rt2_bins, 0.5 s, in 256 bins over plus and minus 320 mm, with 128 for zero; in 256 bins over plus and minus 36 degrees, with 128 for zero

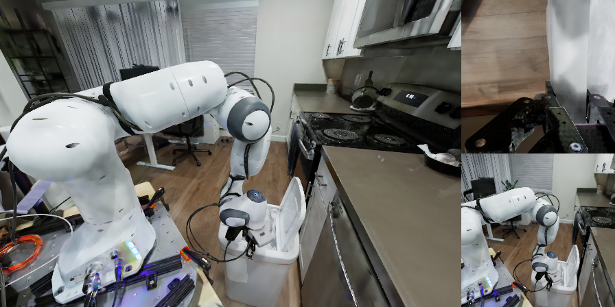R 407 -86 -368, 0 0 -100, 83 56 0, 27. Camera 35 -416 401, 54 70 -46, 79 -61 0

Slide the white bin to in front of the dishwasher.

0 128 128 129 128 127 127 56
